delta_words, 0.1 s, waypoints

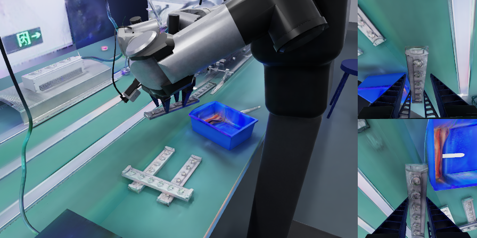R 7 514 955, 0 100 0, 59 0 -81, 39. L -61 511 908, 16 98 13, -60 -1 80, 57. Camera 614, 0 52 85, 100 0 0

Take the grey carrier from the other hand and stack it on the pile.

R left 1 tipaway 0 close 39 L right 2 down 8 near 2 tipaway 0 close 13
